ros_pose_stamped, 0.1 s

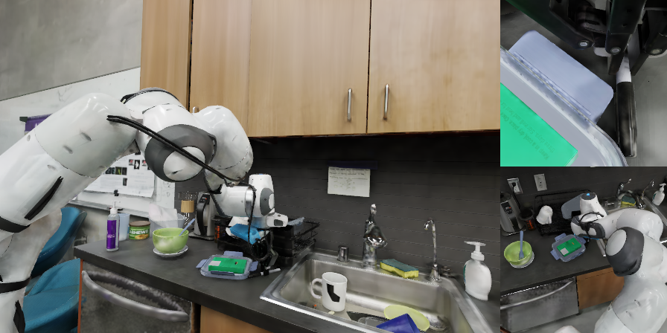R 632 -255 141, 9 -6 -99, -55 -83 0, 11. Camera -177 -547 504, 91 41 0, 41 -91 4
pose: {position: {x: 0.6315, y: -0.2551, z: 0.1406}, orientation: {x: 0.956, y: -0.288, z: 0.050, w: 0.014}}
gripper: {position: 0.0107}

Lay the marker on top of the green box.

pose: {position: {x: 0.6209, y: -0.2578, z: 0.1476}, orientation: {x: 0.956, y: -0.289, z: 0.047, w: 0.015}}
gripper: {position: 0.0004}
